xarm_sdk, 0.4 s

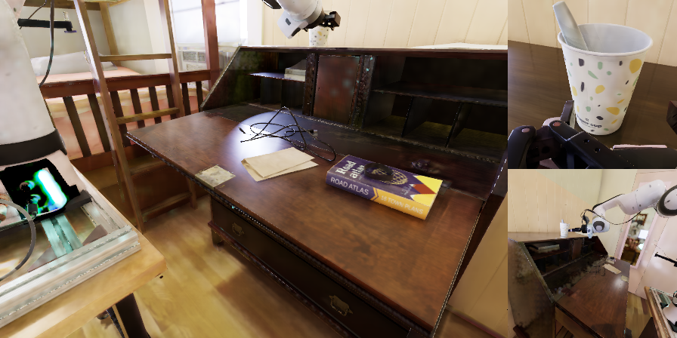R 863 -136 302, 94 24 -26, 25 -97 2, 83. Camera -31 -639 268, 65 60 -46, 68 -74 -1
arm.set_servo_cartesian([862.5, -136.4, 302.2, 175.7, -74.9, 18.6])
arm.set_gripper_position(848)

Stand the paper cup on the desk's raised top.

arm.set_servo_cartesian([821.4, -131.4, 348.9, 179.8, -75.0, 16.9])
arm.set_gripper_position(850)
